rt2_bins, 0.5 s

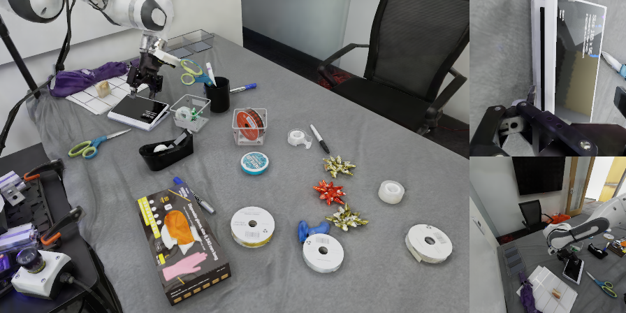R 517 252 45, -55 -27 -79, -72 -33 61, 88. Camera 265 -721 615, 40 62 -67, 81 -58 -6

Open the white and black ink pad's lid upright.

0 121 125 126 128 128 128 0
